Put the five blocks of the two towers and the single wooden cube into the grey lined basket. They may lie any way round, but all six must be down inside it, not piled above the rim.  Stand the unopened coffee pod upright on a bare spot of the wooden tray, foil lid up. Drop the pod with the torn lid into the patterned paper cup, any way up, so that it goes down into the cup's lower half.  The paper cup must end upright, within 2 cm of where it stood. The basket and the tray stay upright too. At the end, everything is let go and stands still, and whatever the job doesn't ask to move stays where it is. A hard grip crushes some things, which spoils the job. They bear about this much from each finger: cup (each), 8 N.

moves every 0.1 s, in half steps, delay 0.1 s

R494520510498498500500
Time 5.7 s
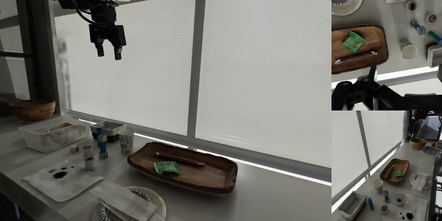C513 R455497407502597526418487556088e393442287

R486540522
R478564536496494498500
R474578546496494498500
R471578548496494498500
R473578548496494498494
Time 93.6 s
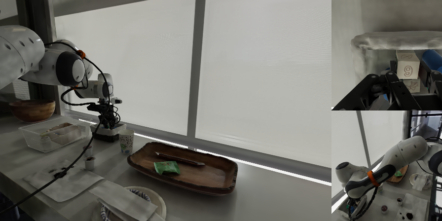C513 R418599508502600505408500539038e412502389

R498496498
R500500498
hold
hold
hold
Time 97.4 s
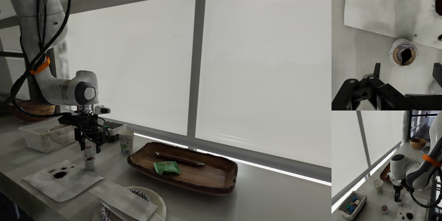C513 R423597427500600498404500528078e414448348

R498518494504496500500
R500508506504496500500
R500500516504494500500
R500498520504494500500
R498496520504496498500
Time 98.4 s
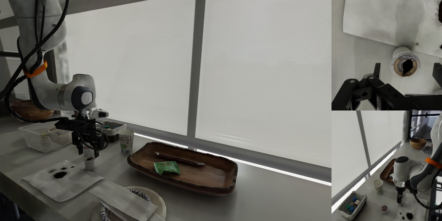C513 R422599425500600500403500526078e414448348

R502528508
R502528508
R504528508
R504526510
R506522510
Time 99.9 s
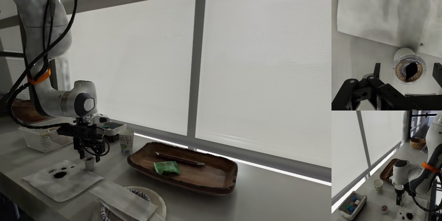C513 R423605426500600500404500527078e415452353

hold
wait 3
R498498498500500500460
R498498498500500500460
R500498498500500500460
R500498498500500500460
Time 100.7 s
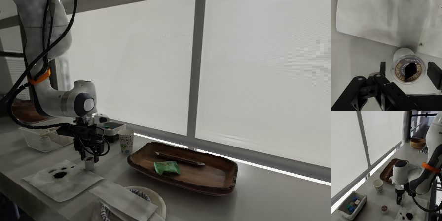C513 R422605426500600500404500526051e415452353

R500498498500500500460
R500498498500500500460
R500498498500500500460
R500498498500500500460
hold
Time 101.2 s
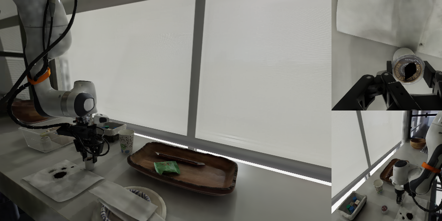C513 R423605427501600500404500526048e415450351

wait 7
R498474498
R498452498
R504416504
R508388508
R522378530
R535378552
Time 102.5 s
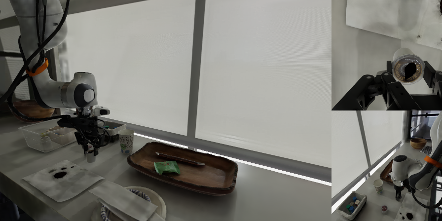C513 R425590430502600501404502527048e414447345

R545404566
R551432573498498506490
R551456573496498506490
R553474577496496506490
R555484583496496506490
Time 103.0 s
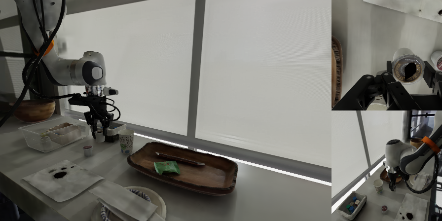C513 R434574441503600502404502527048e414446342

R553490587496496506490
R555494591496498506490
R557496593496498506490
R557498593496498506490
R559506595496498506490
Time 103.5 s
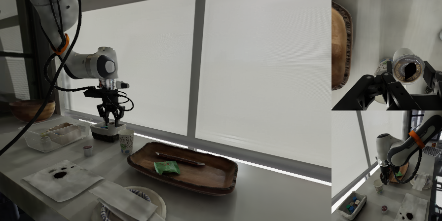C513 R443570453503600502404502527048e417449349

R559512597496496506490
R555518593496496506490
R545536578496496506490
R535548562496496506490
R527554548498498506490
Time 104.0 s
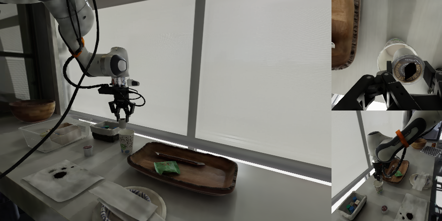C513 R452571466503600501404502527048e422456358

R518544534498498506490
R514530524498496506490
R510518520498496506490
R508514516498496506490
R506514512498498506490
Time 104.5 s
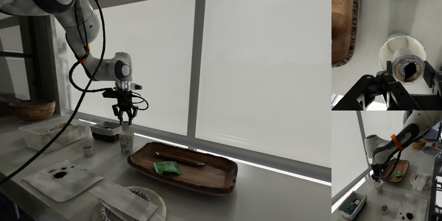C513 R454574468503600501404502527048e423460362

R504516510498498506490
R504524510500498506490
R500528508
R498528506
R496524508
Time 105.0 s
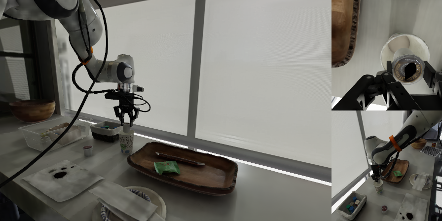C513 R455578469501600499404501526048e424462364

R494520508
R496518510
R496520510
R496516510
R498510510
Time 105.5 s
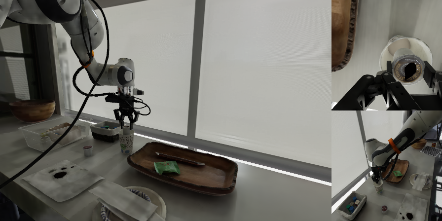C513 R455581469500600498403501526048e425464365

R498506510
R498502510
R498500508
R498500508
R496502506
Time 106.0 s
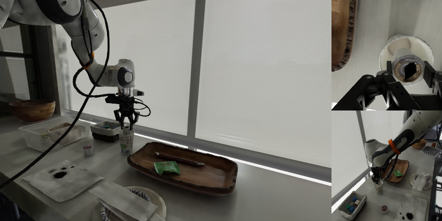C513 R455581469500600499403500526048e425464366

R496502502
R498502498
R498502496
R498502496
R498500496
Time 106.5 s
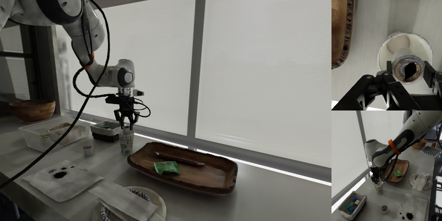C513 R454582470500600501403500526048e425464366

R498500496
R498500496
hold
hold
R500496498
R500496498
R500496498
R500496498
R500496498
R500496498
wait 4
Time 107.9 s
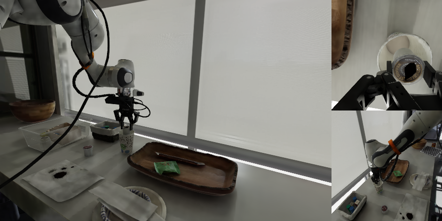C513 R454582470500600501403500526048e425464366

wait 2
R500500500498500500524
R500500500498500500524
R500500500498500500524
R500500500498500500517
R500500500498500500508
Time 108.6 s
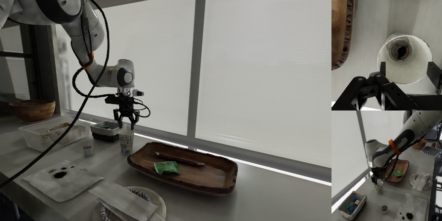C513 R454582470500600501403500526072e425464365

hold
hold
hold
hold
hold
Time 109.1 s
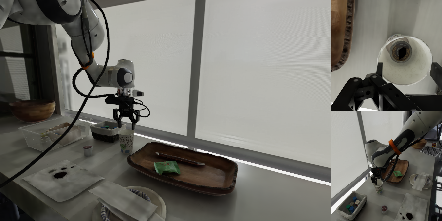C513 R454582469500600500403500526072e425464365

R502498504
R502500504
hold
hold
hold
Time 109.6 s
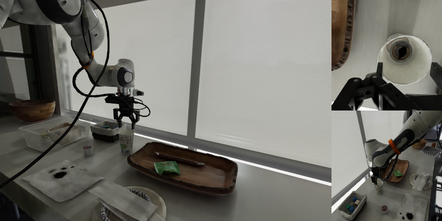C513 R454582470500600500403500526072e425464366

hold
hold
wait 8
R484486496
R468472490
R442474479
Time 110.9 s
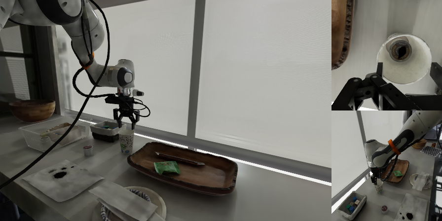C513 R452581470500600500403500525072e424464365

R420480469500500500500
R406488457
R424494457
R426498455502500498505
R426502455504500498505
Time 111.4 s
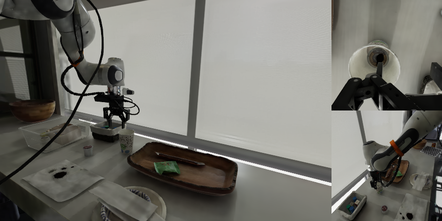C513 R438581468499600498403499523075e420461364

R416504453
R430502457504500498500
R430506455
R428510455504498496500
R422516453
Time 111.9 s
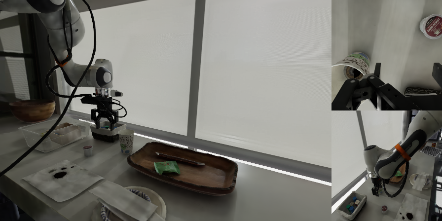C513 R425583464499600498402499522077e416458362

R434512459
R438524461
R442536461
R442548461
R454540468
